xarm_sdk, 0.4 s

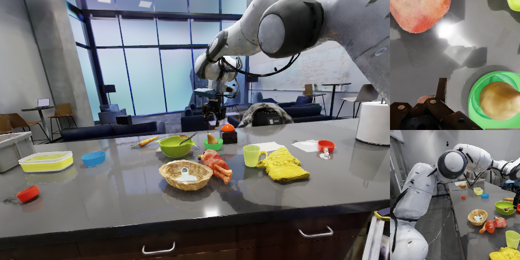R 702 -209 180, 13 12 -98, 99 -1 13, 73. Camera 107 413 387, 74 -62 -26, -66 -75 -7
arm.set_servo_cartesian([702.4, -208.8, 179.8, 172.4, -7.0, 90.3])
arm.set_gripper_position(737)

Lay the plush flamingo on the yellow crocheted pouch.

arm.set_servo_cartesian([614.7, -111.8, 154.3, 177.6, 0.1, 135.5])
arm.set_gripper_position(735)
